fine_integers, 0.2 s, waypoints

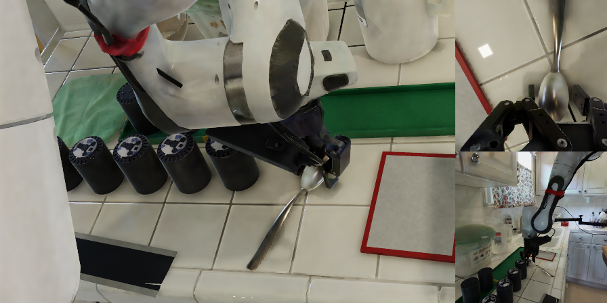R 551 42 12, 0 0 -100, 42 91 0, 53. Camera 0 -202 708, 60 39 -70, 24 -92 -31
55137,4166,1222,-6682,-30640,-52,5335

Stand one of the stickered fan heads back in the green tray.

55339,3847,3964,-6811,-30688,-7,8797
